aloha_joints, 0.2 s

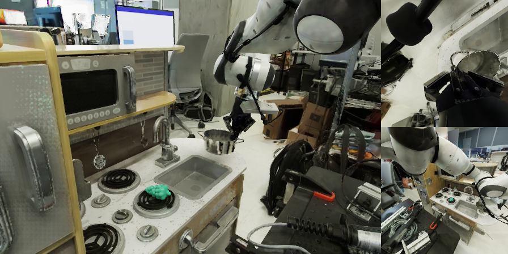R joints -4 79 -43 -67 66 130 -31, 655 -389 161, 16 1 -99, 49 87 9, 6. Camera 235 408 533, 58 -73 -36, -77 -64 4
[-0.067, 1.374, -0.756, -1.168, 1.154, 2.275, -0.540, 0.07]

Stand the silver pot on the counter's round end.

[-0.145, 1.448, -0.773, -1.034, 1.156, 2.260, -0.347, 0.00]
